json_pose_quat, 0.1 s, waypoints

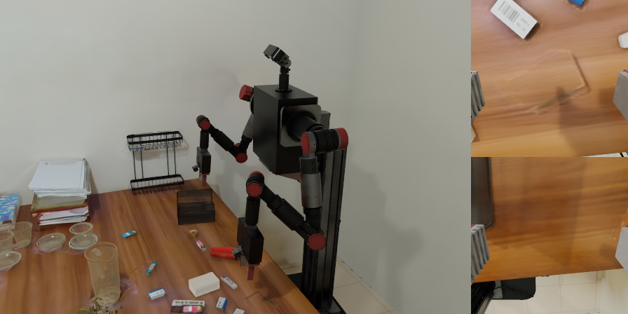R 322 -352 149, 7 0 -100, 0 -100 0, 70. L 325 424 152, 8 0 -100, 0 -100 0, 70. Base. Head -6 51. Camera 672 1541 978, -25 -91 -34, -96 27 0
{"right": {"position": [0.322, -0.352, 0.149], "rotation": [0.001, 0.999, 0.001, 0.035], "gripper": 0.070}, "left": {"position": [0.325, 0.424, 0.152], "rotation": [0.001, 0.999, -0.002, 0.038], "gripper": 0.070}, "base": [0.000, 0.000, 0.000], "head": [-0.104, 0.891]}

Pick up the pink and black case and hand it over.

{"right": {"position": [0.322, -0.352, 0.150], "rotation": [-0.001, 1.000, 0.003, 0.031]}, "left": {"rotation": [0.004, 0.999, -0.006, 0.041]}, "base": [0.007, 0.002, -0.001], "head": [-0.104, 0.888]}
